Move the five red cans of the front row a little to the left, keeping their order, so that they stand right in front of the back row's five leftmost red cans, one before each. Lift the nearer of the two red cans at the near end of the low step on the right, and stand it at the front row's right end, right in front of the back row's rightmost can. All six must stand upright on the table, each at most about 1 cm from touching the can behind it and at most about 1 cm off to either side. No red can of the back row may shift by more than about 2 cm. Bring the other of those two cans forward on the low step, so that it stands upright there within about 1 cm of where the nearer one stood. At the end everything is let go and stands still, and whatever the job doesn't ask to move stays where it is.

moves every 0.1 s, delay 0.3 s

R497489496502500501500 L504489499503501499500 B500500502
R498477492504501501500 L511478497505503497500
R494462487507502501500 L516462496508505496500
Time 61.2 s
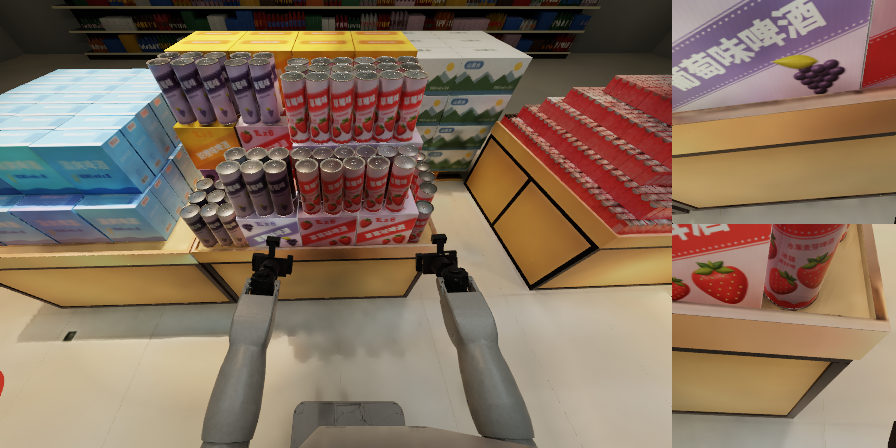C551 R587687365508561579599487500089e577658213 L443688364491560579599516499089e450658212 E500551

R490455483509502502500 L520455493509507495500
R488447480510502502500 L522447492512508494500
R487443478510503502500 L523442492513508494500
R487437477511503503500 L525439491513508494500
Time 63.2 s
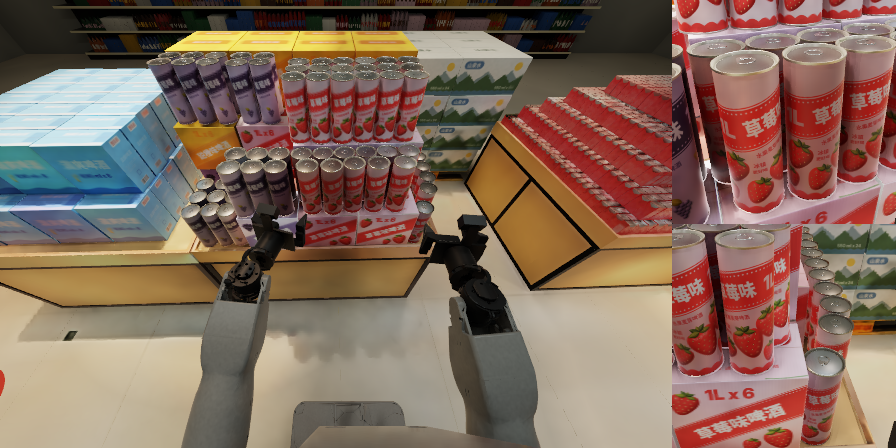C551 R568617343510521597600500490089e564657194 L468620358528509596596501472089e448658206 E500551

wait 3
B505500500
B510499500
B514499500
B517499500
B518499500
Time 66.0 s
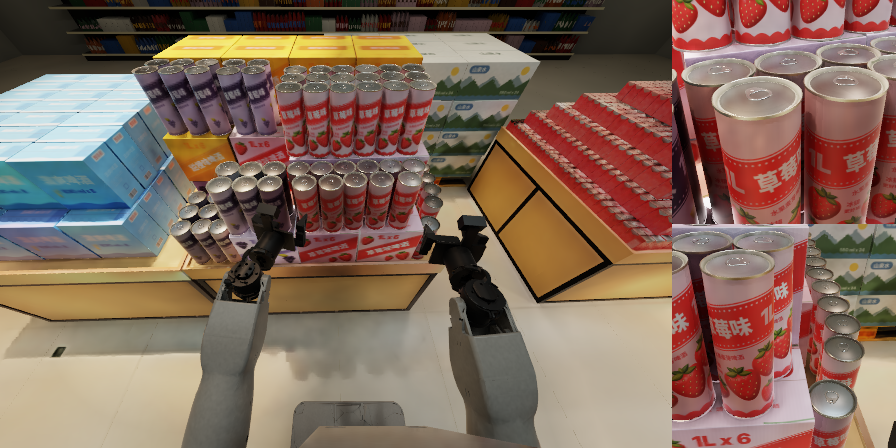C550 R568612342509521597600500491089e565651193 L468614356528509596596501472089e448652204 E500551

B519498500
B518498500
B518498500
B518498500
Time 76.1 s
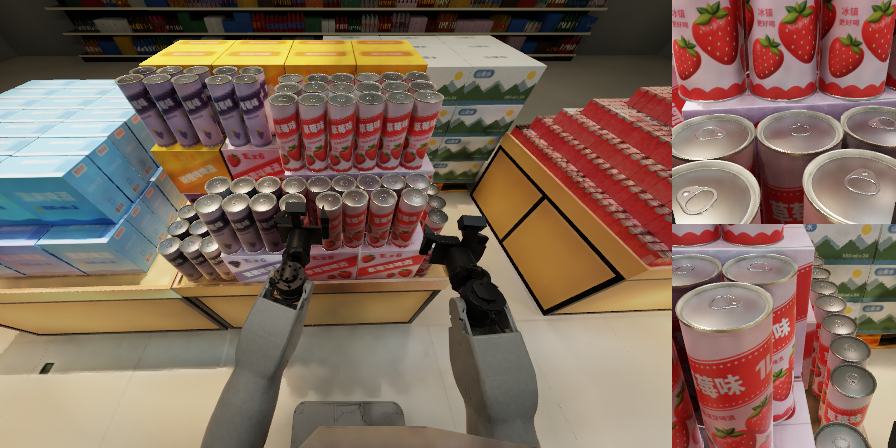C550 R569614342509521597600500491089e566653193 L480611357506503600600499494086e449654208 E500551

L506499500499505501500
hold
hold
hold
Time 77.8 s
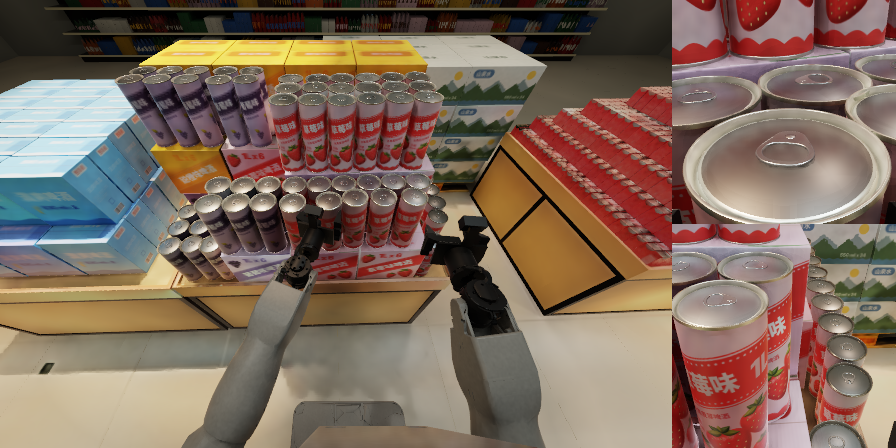C550 R569614342510521597600499490089e569653193 L493626369529501596596500471077e443653217 E500551

L499484501501499500486
L498471501502499500490
L496464500503493499490
L496458499506487498490
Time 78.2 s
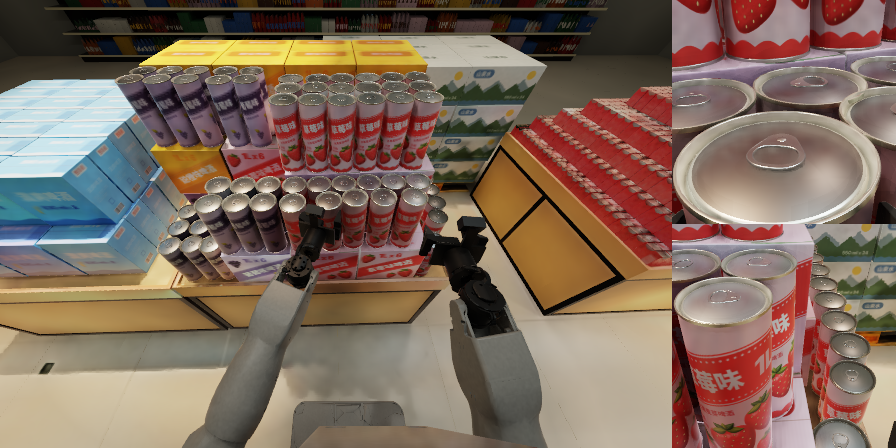C550 R569615342509522597600499491089e571653193 L494626369529501596596500471073e444653218 E500551

L495460498508480498490
L495463498509477498490
L495467498509475498490
Re508500501 L496469499508474498490
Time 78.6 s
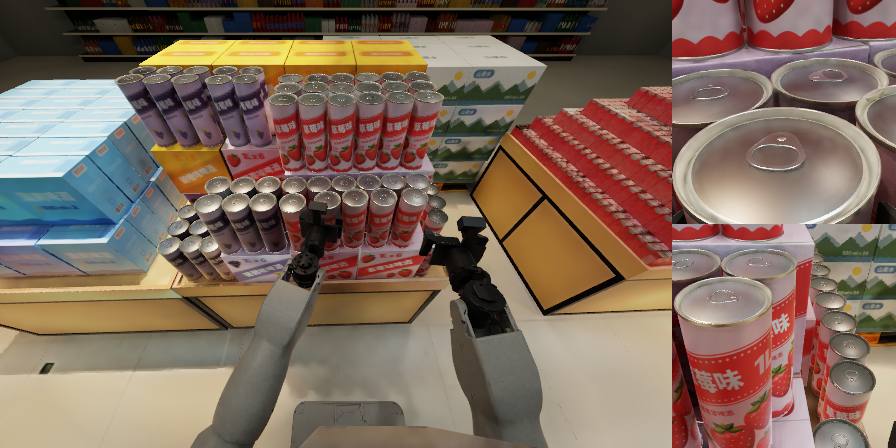C550 R569615342509522597600499491089e572653193 L493625369520508598598501480073e447654218 E500551

Re508500501 L494470502508474499490
L493469504508475499490
Re503500500 L496467505509485500490e515496522
L496467506509488500490e509496522
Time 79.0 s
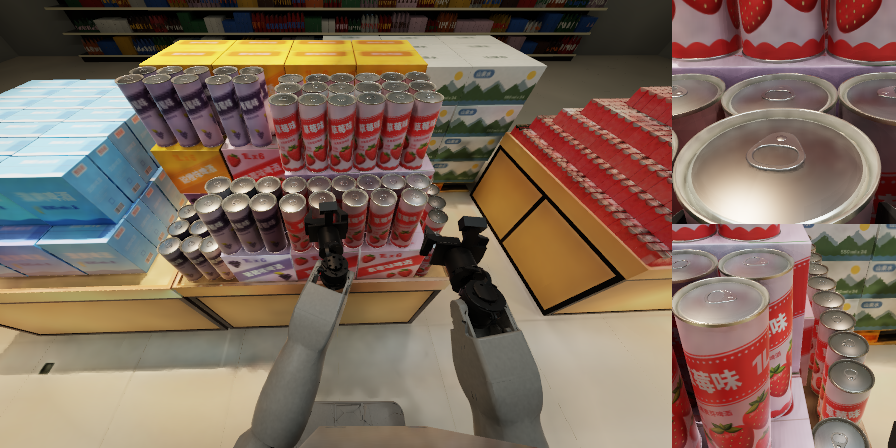C550 R569615342510522597599499490089e572653193 L490624368480506598598504520073e467654217 E500551

Re503500500 L493468506510493502490e495499519
L491473506509489501490
L492482504509492501490
L495493503507495502490
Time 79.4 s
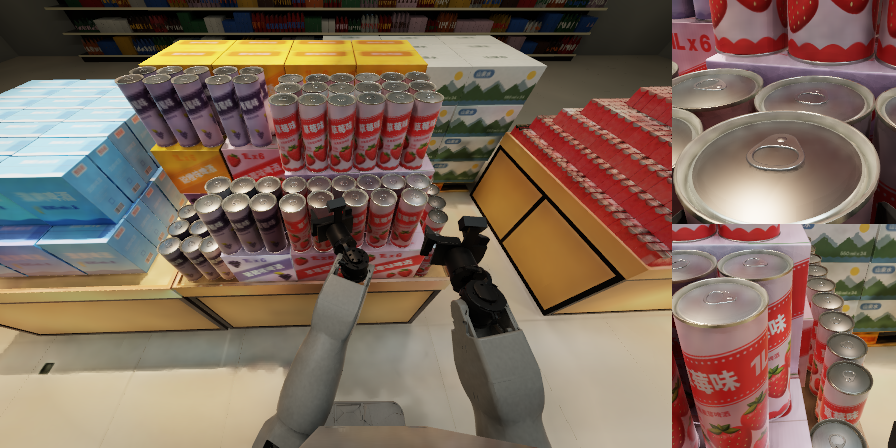C550 R569615342510522597600499490089e574653193 L489623369460506592592503539073e477653221 E500551

L497501501507498502505
L496506501506499501500
L497504501503500500514
L497503501501500500512
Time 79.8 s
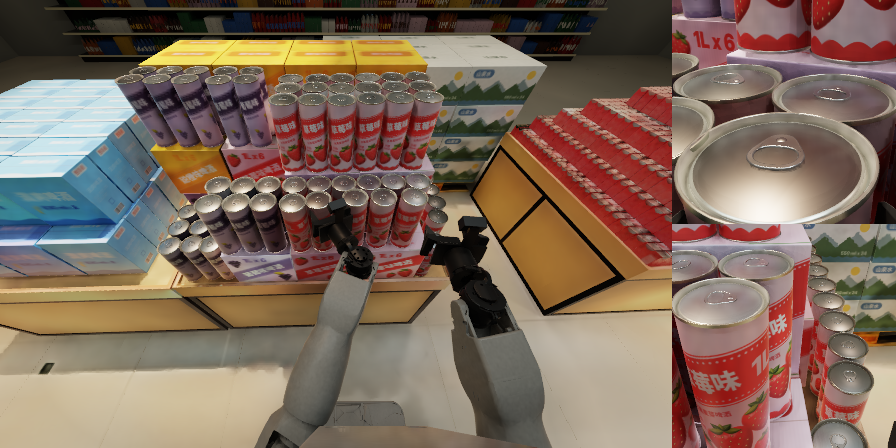C550 R569615342510522597600499490089e574653193 L488625370453502588588502547073e479653223 E500551

L498501499501500500510
Re508499501 L499500498
R491499503501500501500e502500504 L502493491500506500500
R482499507 L505486484500512500500
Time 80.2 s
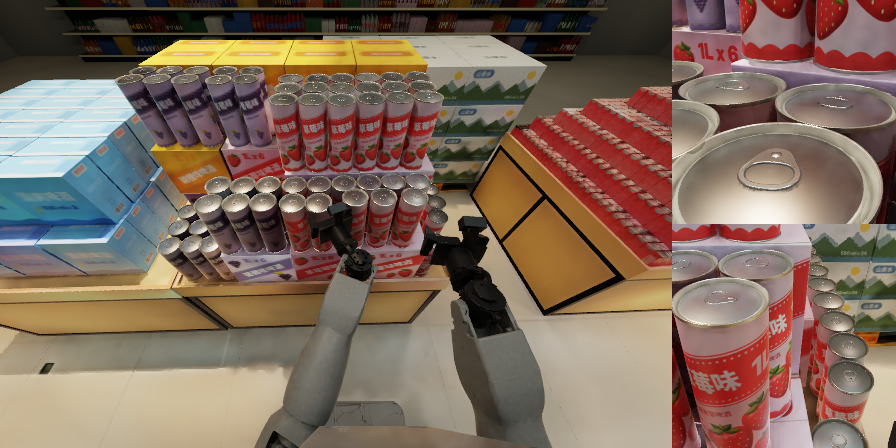C550 R569615342510522597600499490089e574653193 L488625370453497588588500547083e478653223 E500551

R469500511502501500500 L495479475500515501506e471505472
R462500513502502500500 L489478472499517501506e463504469
R455500516502502501500 L475480469499514500500
R454498517503503501500 L462482471500512501500
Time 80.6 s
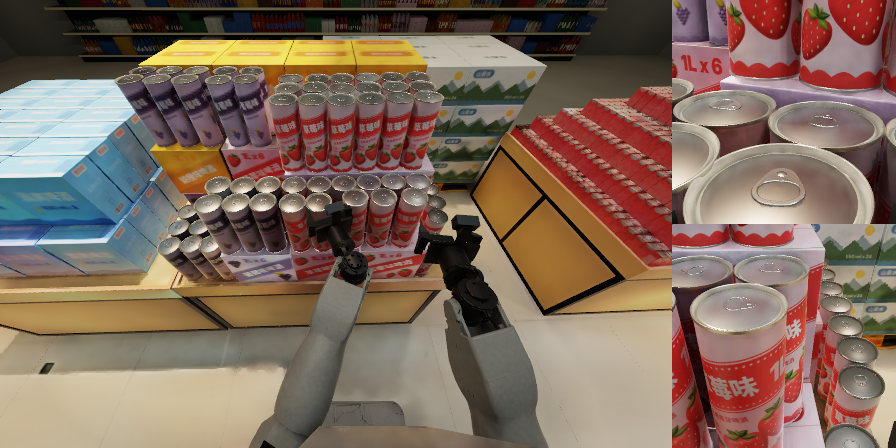C550 R564614343509520597600500491089e574653195 L489620367463496593593499537085e473654219 E500551

R471498511e495501517 L473492482500506502500e464499482
R469500512502501500500e497501519 L471499482499506501500
R485500509502501498500e508501515 L484504489498505500500e479497485
R495501506e512501512 L490499493e489498492
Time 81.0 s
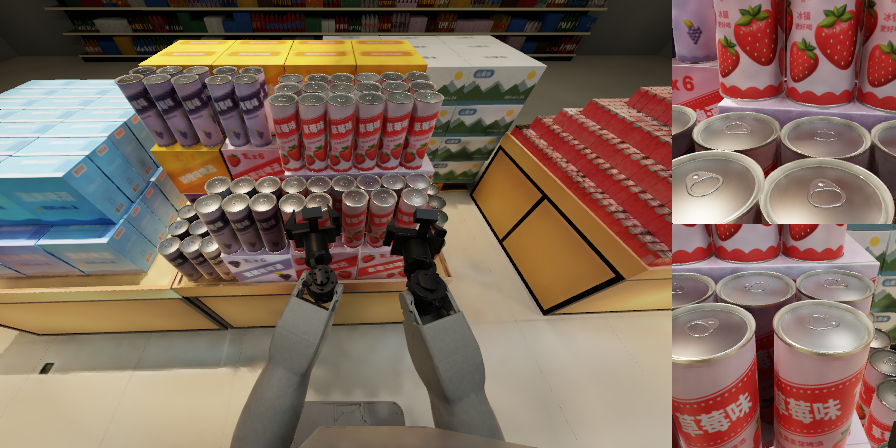C550 R545614348511517598599501488089e564654202 L480612356482497598598500518089e458655208 E500551

R477500508501501500500 L477501489500503501500
R481499507e501500515 L481499491500504499500e480496486
R486499505e508500514 L485500493e486497491
R479498508502501500500 L477502490500502501500
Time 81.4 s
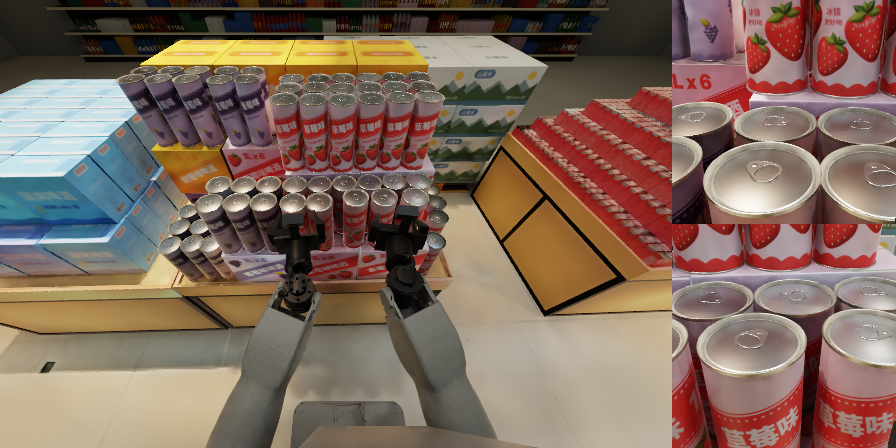C550 R539614351513515598599500487089e565655207 L474613353489499599599500511089e448654202 E500551

R487499507502502499500e499500514 L483500491500503500500e484495487
R467501511502500500500 L465500485500502502500
R478500507e494499515 L477501490e481493485
R475500510501502500500 L474502488499503500500
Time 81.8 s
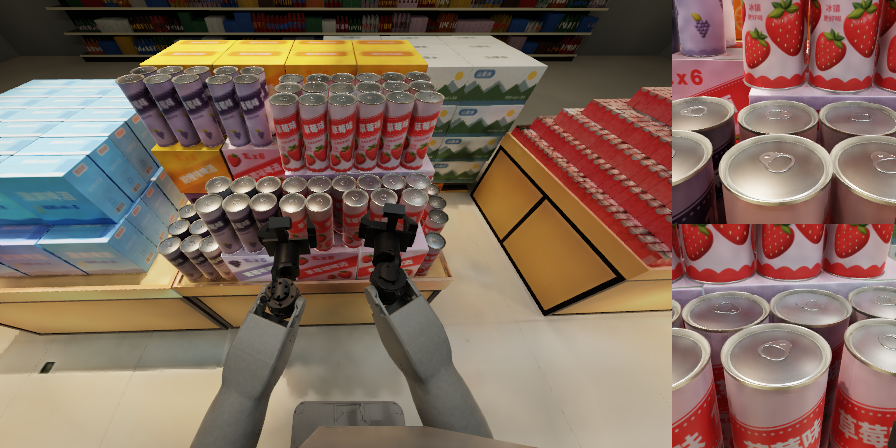C550 R532614354515513598599499485089e566655213 L468613350494499600600499506089e442652198 E500551

R483498507e496499515 L480500493e486494488
R477498509 L474500490500502500500
R483499506e499498515 L481499493e486493489
R484501507501501500500 L480502491
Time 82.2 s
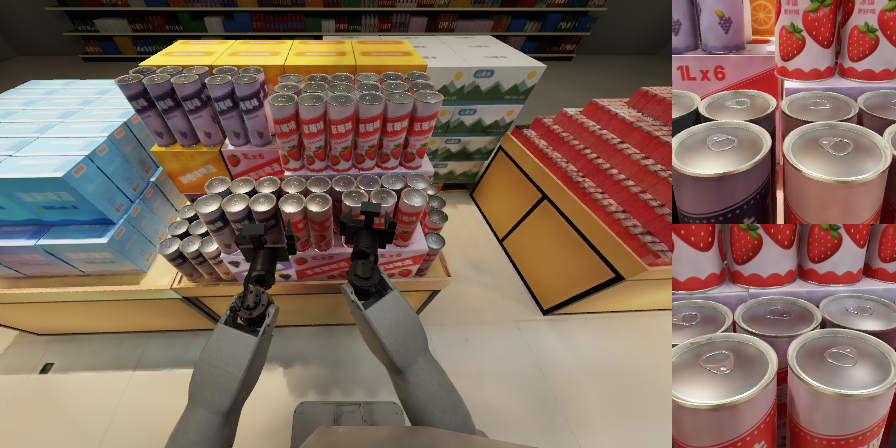C550 R521614357516511598599500484089e563654218 L457613346497500600600500503089e433649191 E500551

R491500504e496499507 L488500495e492495493
R487500506e484498503 L485501494500501500500
R490501503 L488498496
R493501501 L493500497
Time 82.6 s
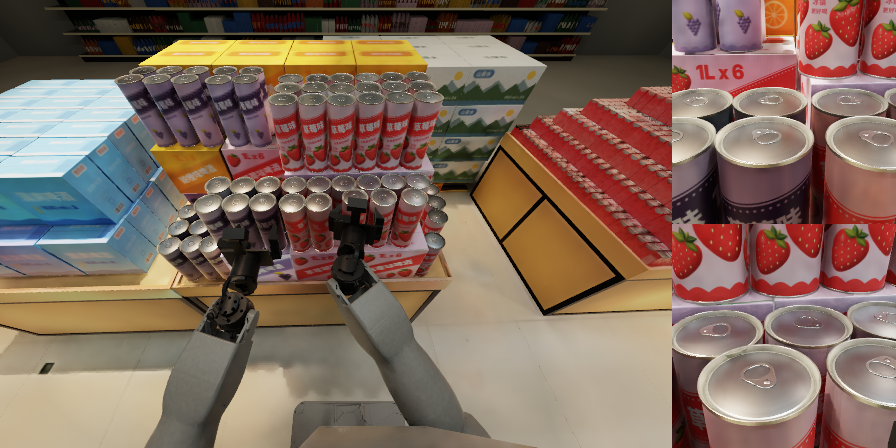C550 R514614359516510598599500484089e560654224 L449614343498500600600500502089e428646187 E500551

hold
hold
R502501500
hold
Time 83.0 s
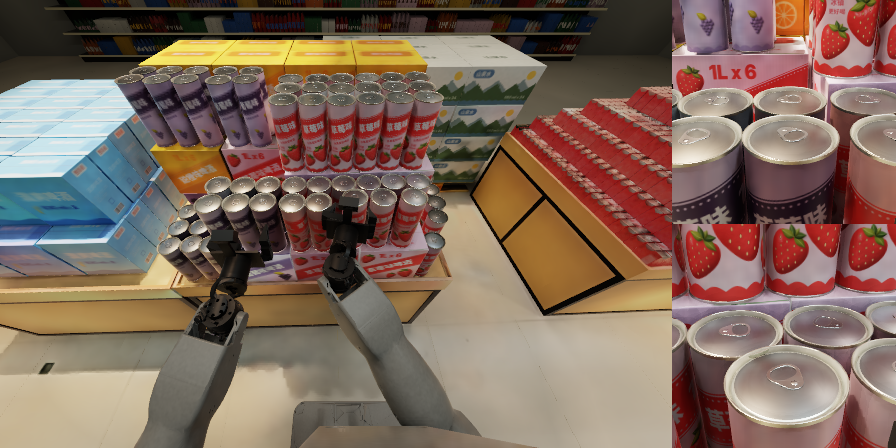C550 R510614360516510598599500484089e556653224 L444613342498500600600501502089e426645185 E500551

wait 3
R503507508502502499500
R506514516503504499500
R508523525504505498500e489498504
R509524529505504498500e488497506
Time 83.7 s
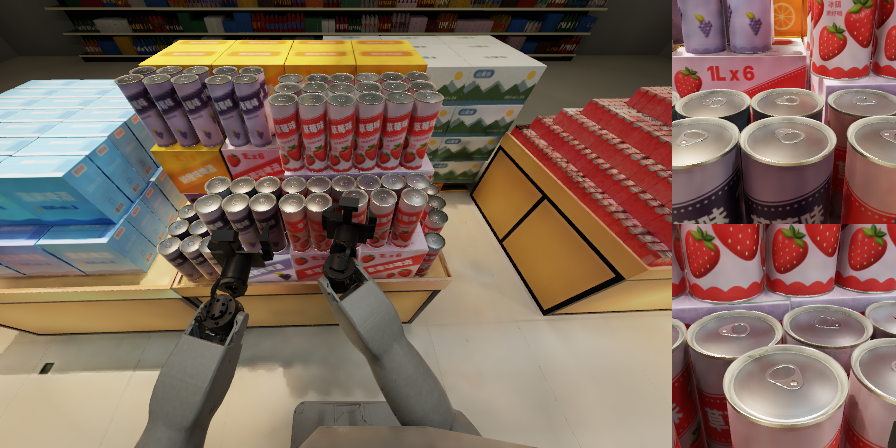C550 R511614360517509598599501483089e556653225 L444613342498500600600501502089e426645185 E500551

R504521525503502499500
R499515521
R502505516502500499491
R502500510502500500491
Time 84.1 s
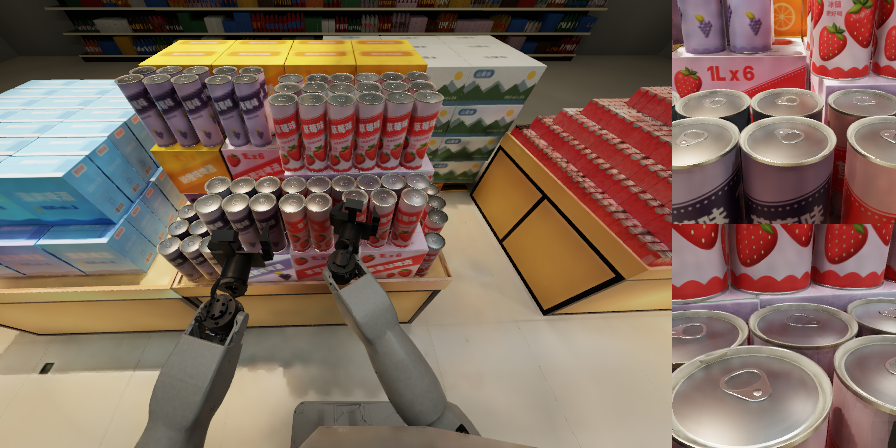C550 R516623370523502597597500477089e554653227 L444613342498500600600500502089e426645185 E500551

R500499505501500500473e495499501
R500499502500500500478e494499499
R502498501500501500481
R502497500500501500481
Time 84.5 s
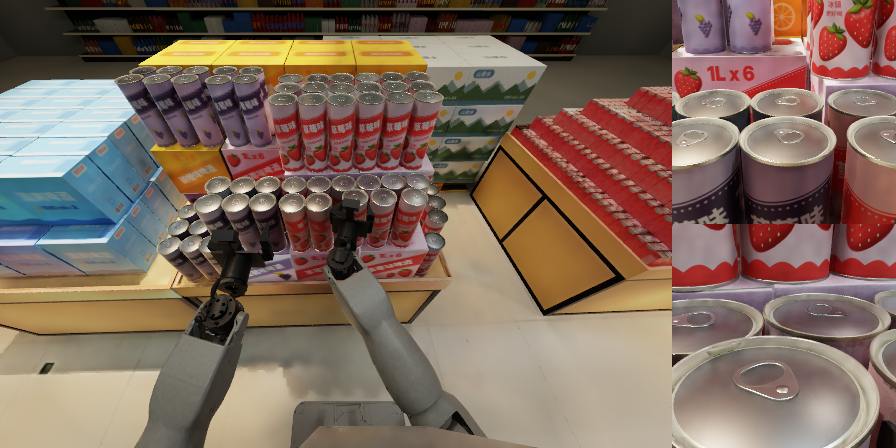C550 R515626375522501598598500478080e554652230 L444613342498500600600500502089e426645185 E500551

R502485500501501499481
R501472500
R500465497503494500490
R499457495506488500490
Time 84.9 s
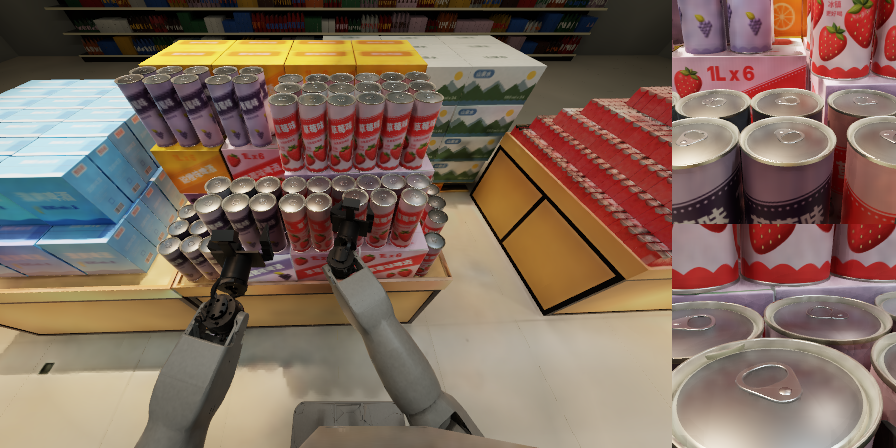C550 R515626375522501598598500478078e553652230 L444613342498500600600500502089e426645185 E500551

R497460494508481501490
R498464494508479501490
R497469496508476501490
R496471498508475501490
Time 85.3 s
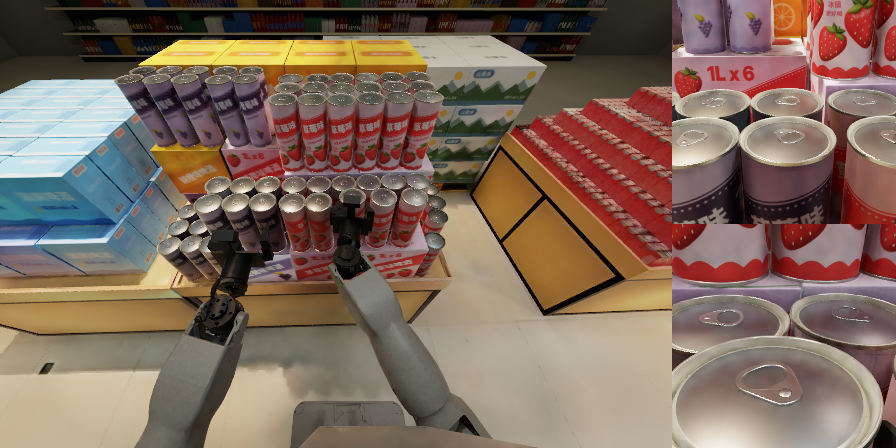C550 R513625374512506599599498488078e557653230 L444613342498500600600500502089e426645185 E500551

R497469502508476502490
R498464507509478503490
R496465510508481503490
R494467512508484503490
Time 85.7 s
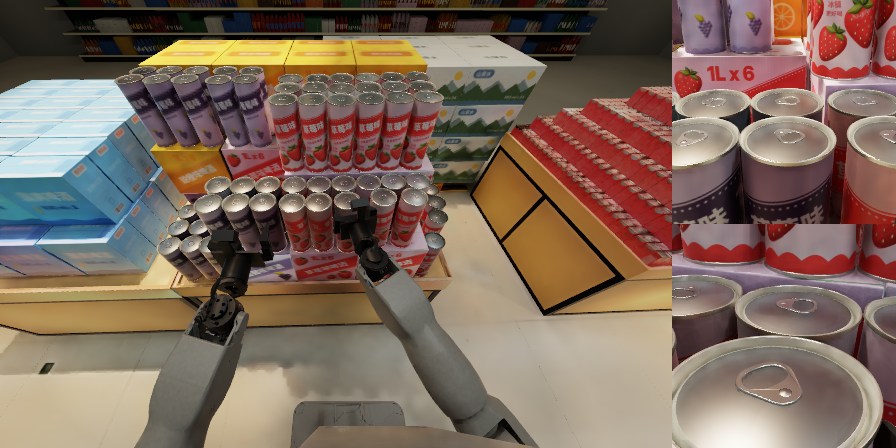C550 R509625372472507596596500528078e577653231 L444613342498500600600500502089e426645185 E500551

R498479510508492503490
R501490506508498504490
R500499503507501504490
R499507502505500502490
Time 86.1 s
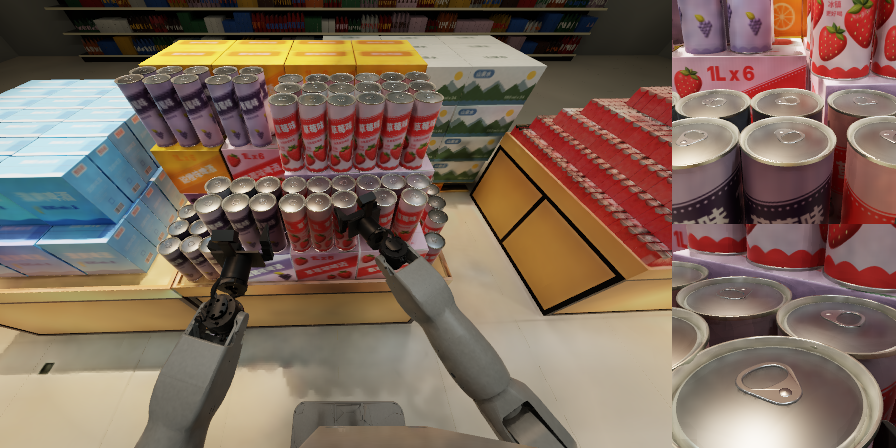C550 R507625374448507585585500552078e589650237 L444613342498500600600500502089e426645185 E500551

R500506502502500501514
R500502501501501500506
R501502500500501500506
R502501498
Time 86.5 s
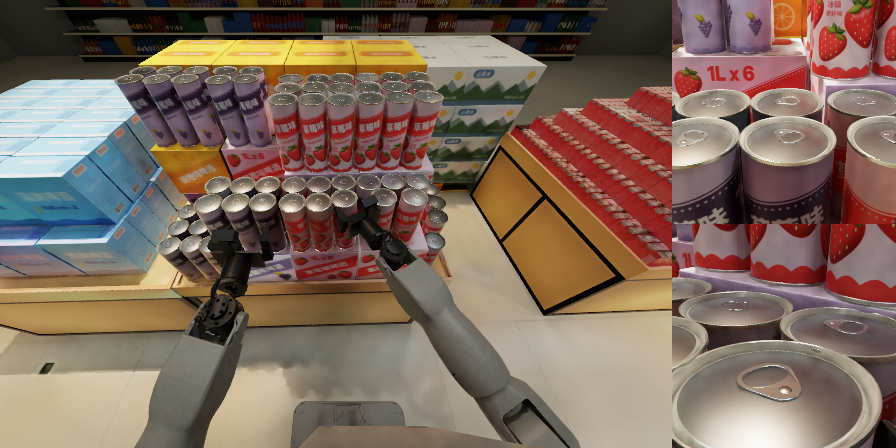C550 R507626375447498584585500553078e590650237 L444613342498500600600500502089e426645185 E500551

R506494492499505499500
R510487485499510499500
R513479479498515499506
R517475478497518500505
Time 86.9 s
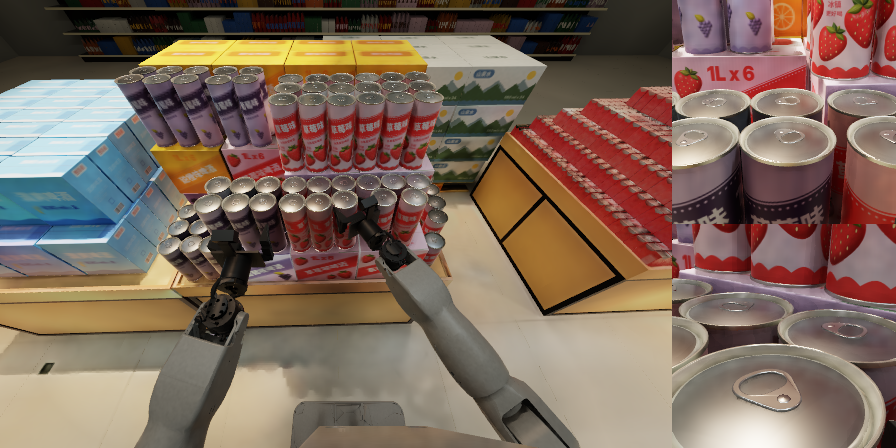C550 R507626375448498585585500552084e589650236 L444613342498500600600500502089e426645185 E500551

R520474480497521500500
R522478482497523500500e461507476
R522490484496523501500e458506477
R523498486496522502500
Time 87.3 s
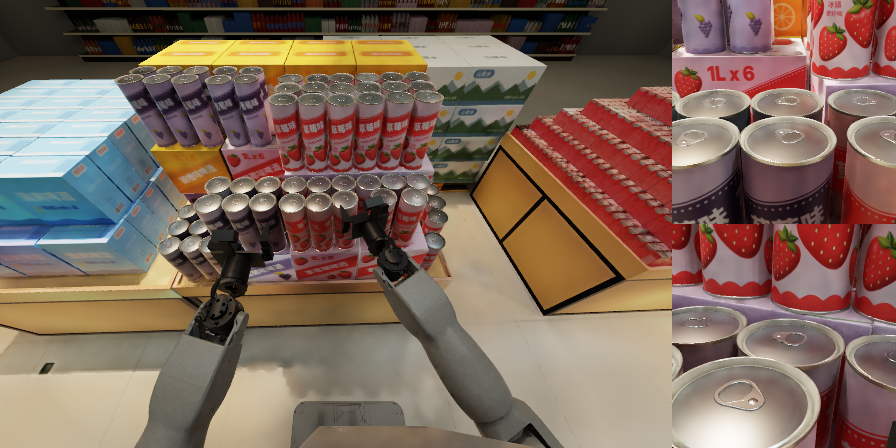C550 R515617368470501595595499530088e584652228 L444613342498500600600500502089e426645185 E500551

R523502491496519501500
R524502495496518501500
R520501497497515501500
R514500498498512501500
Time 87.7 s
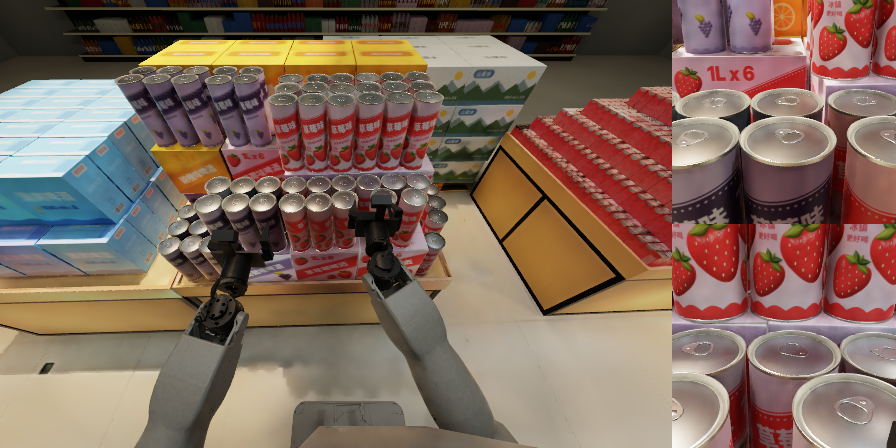C550 R525612363502505600600500498088e570654221 L444613342498500600600500502089e426645185 E500551

R506501499499506501500
R500503499
R499502500
R500503500
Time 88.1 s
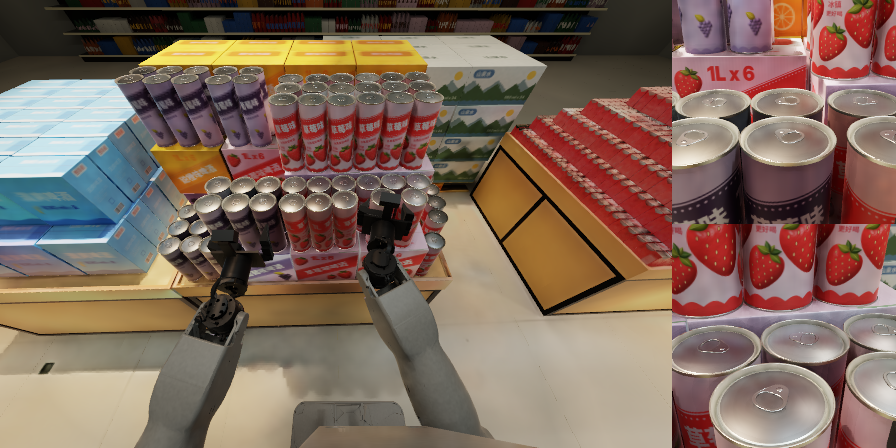C550 R534611362521507597598500479088e562654219 L444613342498500600600500502089e426645185 E500551

R500502500
R500502499
hold
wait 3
R501508508501501499500
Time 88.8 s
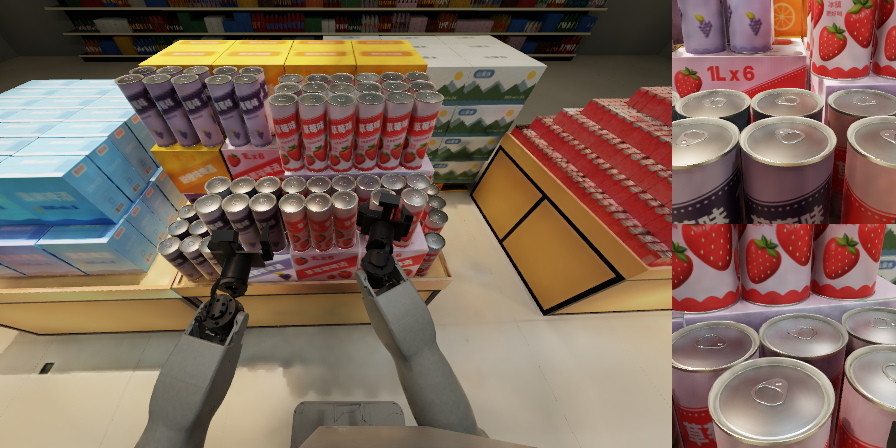C550 R534612361523508597597501477088e561654219 L444613342498500600600500502089e426645185 E500551

R502517515503502499500
R504526523503502499500
R507527527504502498500
R508519526504501498500
R506514522503500498500
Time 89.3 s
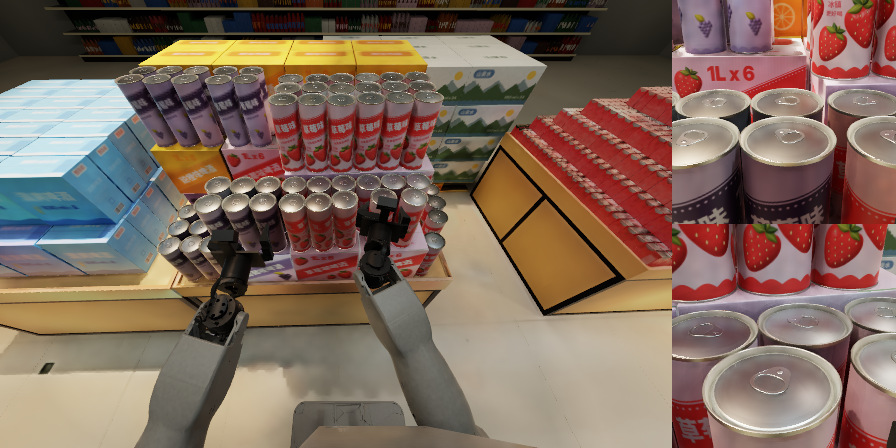C550 R534617364524507597597501476088e561654219 L444613342498500600600500502089e426645185 E500551

R503507515502500499491e498499509
R502501509502500500491e496499506
R501499504501501501473
R501497502501501501478
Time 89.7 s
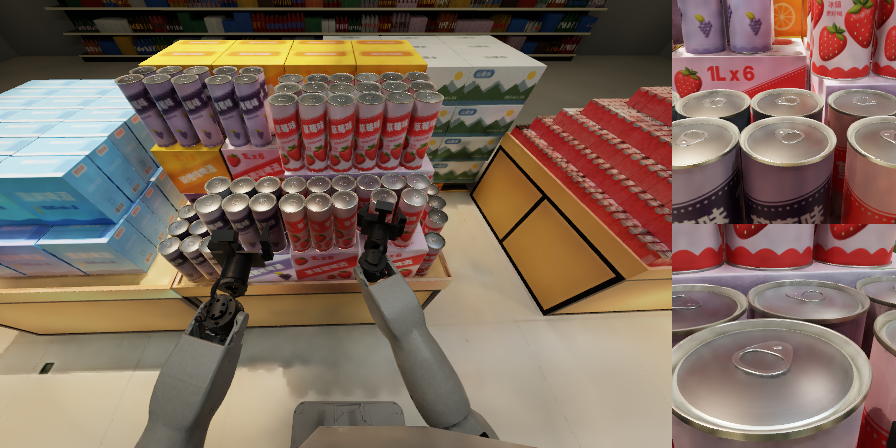C550 R536627373526503597597499474088e563654224 L444613342498500600600500502089e426645185 E500551

R502496502500501500481
R502495502500501500482
R502481501502501500482
R501469501
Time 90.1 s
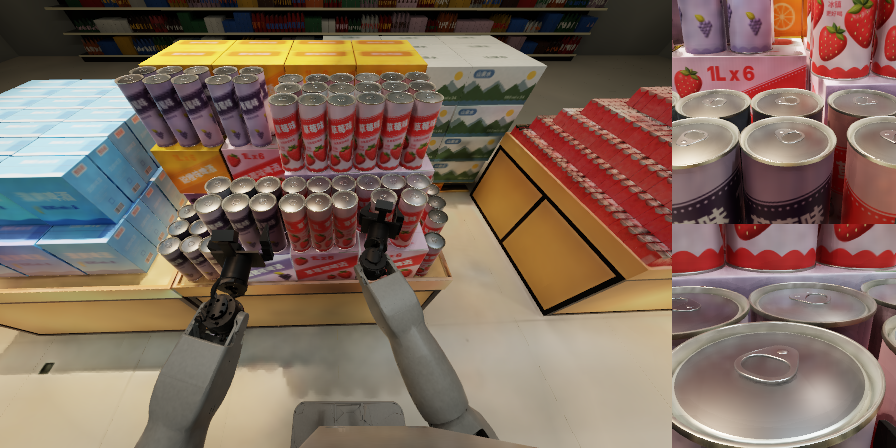C550 R537628375525501597597499475077e562654225 L444613342498500600600500502089e426645185 E500551

R499462499503494500490
R498455497506488500490
R496458496509480501490
R498463495509479501490
R498468497508476501490
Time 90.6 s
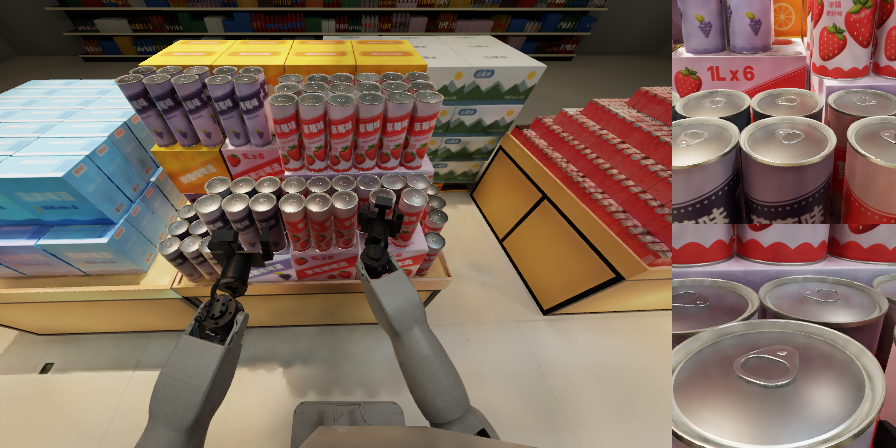C550 R535627375519507598598498482077e564654225 L444613342498500600600500502089e426645185 E500551

R497469498508475501490
R495466501509475502490
R494462505510476503490
R493463510510480503490
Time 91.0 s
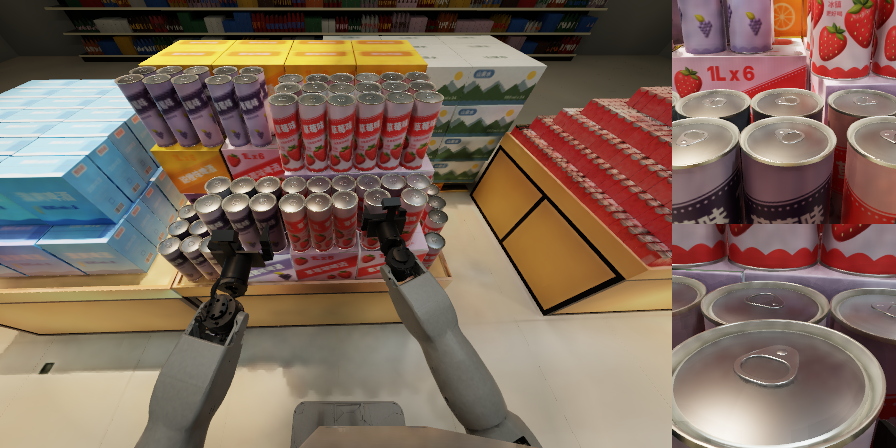C550 R531626373489508599599500511077e579654224 L444613342498500600600500502089e426645185 E500551

R495466512510484503490
R500477510509493503490
R501488506508498503490
R501496504507500503490
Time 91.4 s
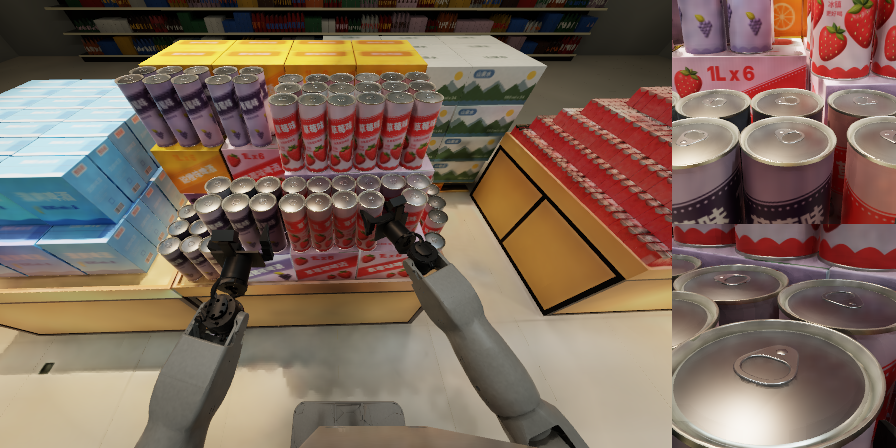C550 R527627373453508588588501548077e596650229 L444613342498500600600500502089e426645185 E500551

R501505503505500503490
R501503502503501502514
R500500502501501501507
R501500501500501500508
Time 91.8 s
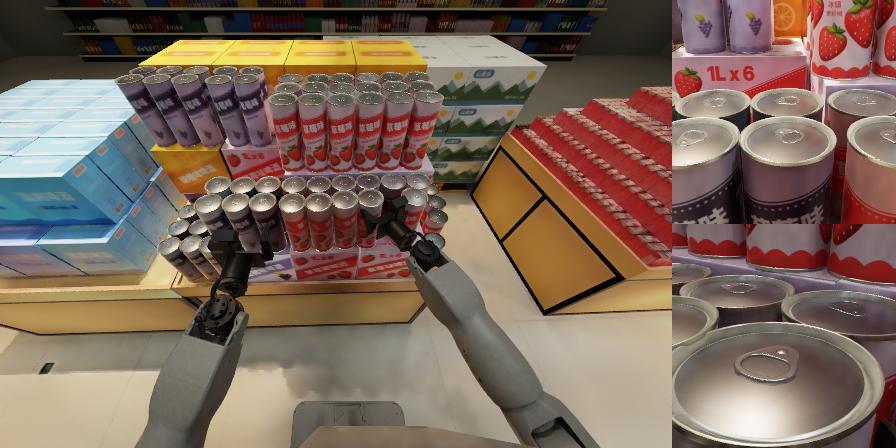C550 R527627375448502585585500552077e599649231 L444613342498500600600500502089e426645185 E500551

R501499499
R505492493500502500500
R508485488500503500500
R513476481499504499500
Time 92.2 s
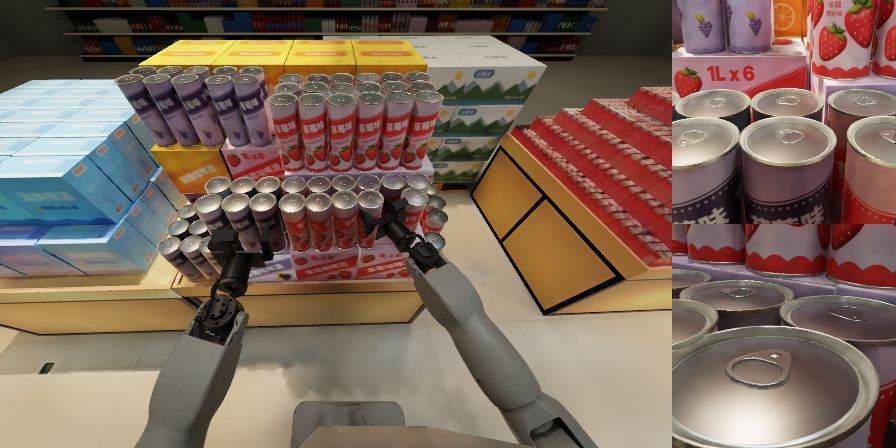C550 R527628375448498586586500552085e598649230 L444613342498500600600500502089e426645185 E500551

R517474479498504499500
R523475478498504499500e510499481
R527480479497503499500e513498481
R533491483497500499500
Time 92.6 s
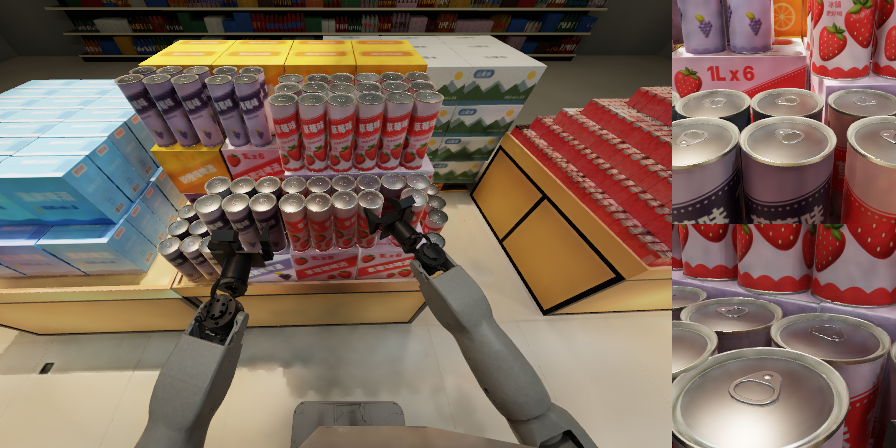C550 R531620370452499588588500548086e600649226 L444613342498500600600500502089e426645185 E500551

R537499487497498498500
R543503493496498497500
R543504496496497498500
R539502499497496498500
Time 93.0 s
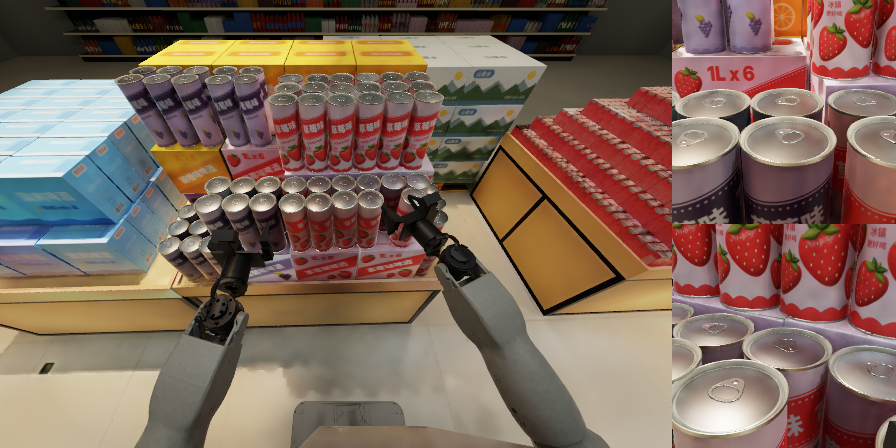C550 R543612363454502589589500546086e606648220 L444613342498500600600500502089e426645185 E500551

R537502502498496498500
R531503503498496499500
R526503504498497499500
R513501502e505497500
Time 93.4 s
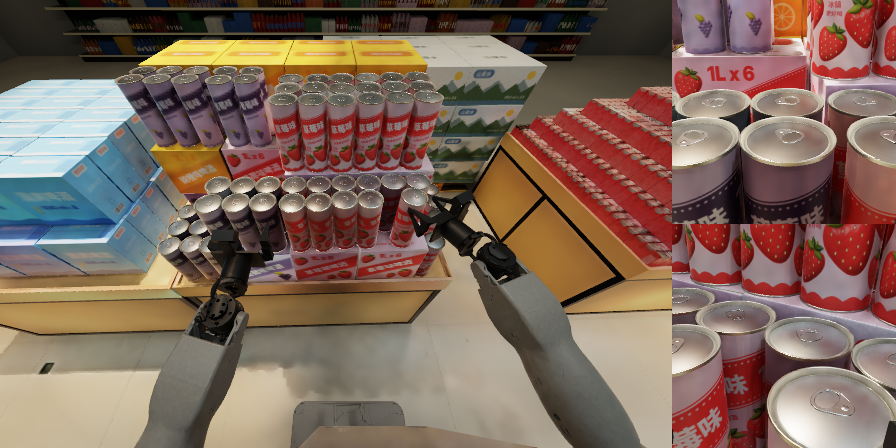C550 R558613362451506587587500549086e617643216 L444613342498500600600500502089e426645185 E500551

R503501501e499501500
R498501500
R497501499
hold
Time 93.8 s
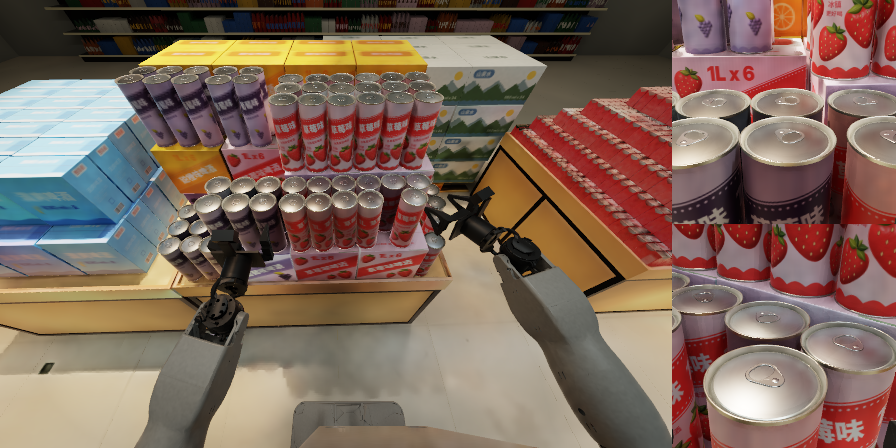C550 R570613364448509585585499552086e625639216 L444613342498500600600500502089e426645185 E500551

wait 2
R494507507501502502500
R488515513503504502500
R481523521503503503500
R480523526504502504500
